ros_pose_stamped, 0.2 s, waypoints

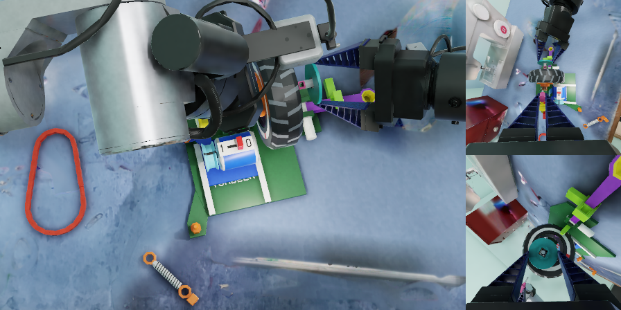R 465 -151 127, 28 85 -45, -68 -15 -71, 63. L 416 -42 255, 33 -41 -85, -94 -25 -25, 13. Camera 155 -2 858, 27 -3 -96, -1 -100 3
right_pose: {position: {x: 0.4653, y: -0.1506, z: 0.1274}, orientation: {x: -0.754, y: 0.396, z: 0.084, w: 0.517}}
right_gripper: {position: 0.0630}
left_pose: {position: {x: 0.4162, y: -0.0425, z: 0.2548}, orientation: {x: 0.743, y: -0.609, z: 0.270, w: 0.055}}
left_gripper: {position: 0.0128}

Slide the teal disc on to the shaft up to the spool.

right_pose: {position: {x: 0.4642, y: -0.1490, z: 0.1273}, orientation: {x: -0.755, y: 0.395, z: 0.085, w: 0.516}}
right_gripper: {position: 0.0224}
left_pose: {position: {x: 0.4162, y: -0.0423, z: 0.2548}, orientation: {x: 0.744, y: -0.609, z: 0.270, w: 0.055}}
left_gripper: {position: 0.0000}
